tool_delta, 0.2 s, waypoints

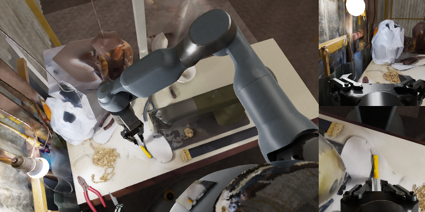R -81 906 228, 21 94 -27, -78 0 -62, 18. L -218 827 5, -55 30 78, 82 0 58, 103. Camera 939, 0 92 40, 100 0 0

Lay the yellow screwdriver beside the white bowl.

R500500506500500500499
